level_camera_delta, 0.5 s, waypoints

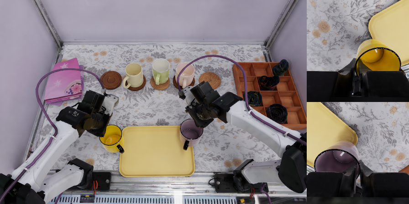R 161 841 397, -26 91 32, 76 -2 66, 6. L -215 838 365, 18 91 37, 89 1 -45, 6. Camera 954, -2 86 51, 100 2 0

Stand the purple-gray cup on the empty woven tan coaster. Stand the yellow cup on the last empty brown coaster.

R518484553504509505494 L453487539504484497494
